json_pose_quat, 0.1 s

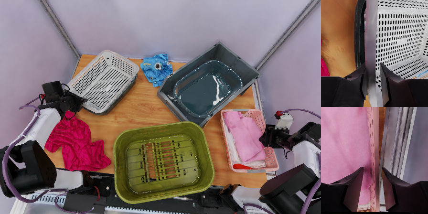R 273 -508 64, 55 5 -83, 8 -100 -1, 36. L 383 403 88, 61 15 -78, 75 -42 51, 21. Camera 39 -11 831, 42 2 -91, 8 -100 1
{"right": {"position": [0.273, -0.508, 0.064], "rotation": [0.015, -0.956, -0.038, -0.289], "gripper": 0.036}, "left": {"position": [0.383, 0.403, 0.088], "rotation": [0.115, 0.782, 0.527, 0.311], "gripper": 0.021}}

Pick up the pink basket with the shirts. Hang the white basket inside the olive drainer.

{"right": {"position": [0.276, -0.509, 0.049], "rotation": [0.012, -0.957, -0.043, -0.288], "gripper": 0.034}, "left": {"position": [0.383, 0.400, 0.078], "rotation": [0.108, 0.778, 0.533, 0.314]}}
